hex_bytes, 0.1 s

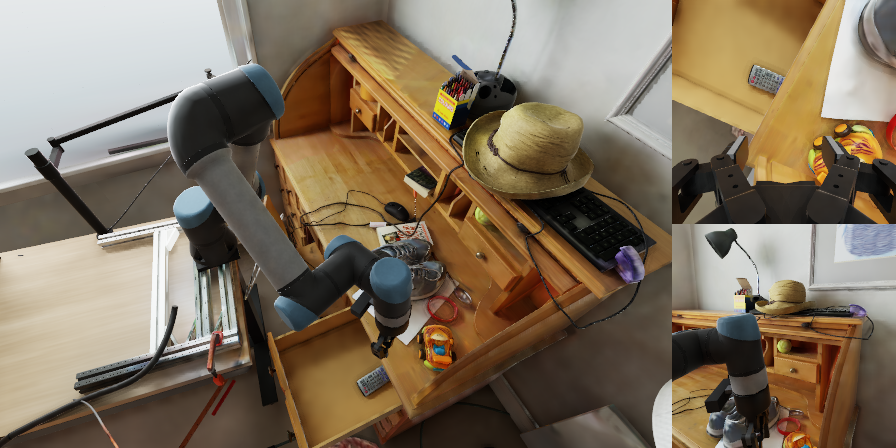R 138 822 294, 13 99 -5, 62 -4 79, 66. Camera 1139, 0 78 63, 100 0 0

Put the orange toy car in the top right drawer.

7B88AE7D6831824963385
